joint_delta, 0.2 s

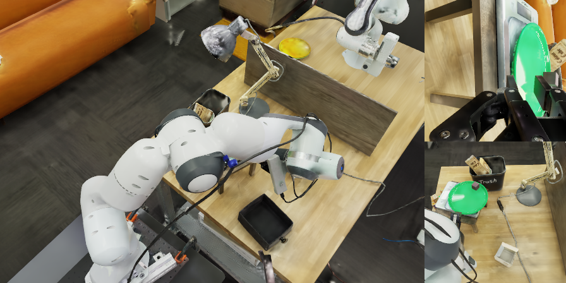R joints -32 36 -2 -96 45 89 -40, 541 -140 213, -3 84 -54, 24 53 82, 25. Camera -133 -480 1295, 47 37 -80, 62 -78 0

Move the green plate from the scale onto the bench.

R522486506449513553490501
